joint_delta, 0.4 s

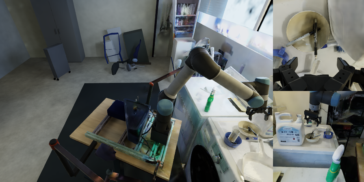R joints -166 -65 94 -130 -109 -90, 630 212 243, 25 -28 -93, 95 23 19, 85. Camera 138 -794 1009, -34 73 -59, 91 42 0

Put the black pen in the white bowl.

R501496498502501502501
